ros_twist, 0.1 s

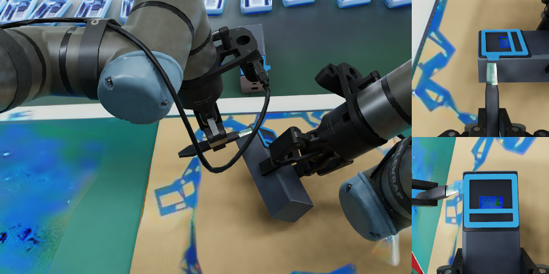R 406 -8 65, -4 74 -67, 27 -64 -72, 56. L 445 90 103, 4 -9 -100, -93 -38 0, 17. Camera -12 -16 673, 62 16 -77, 9 -99 -14

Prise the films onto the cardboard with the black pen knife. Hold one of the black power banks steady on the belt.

right_twist: {linear: {x: 0.000, y: 0.000, z: 0.000}, angular: {x: 0.00, y: 0.00, z: 0.00}}
right_gripper: {position: 0.016}
left_twist: {linear: {x: 0.051, y: -0.113, z: 0.073}, angular: {x: 0.00, y: 0.00, z: 0.00}}
left_gripper: {position: 0.000}
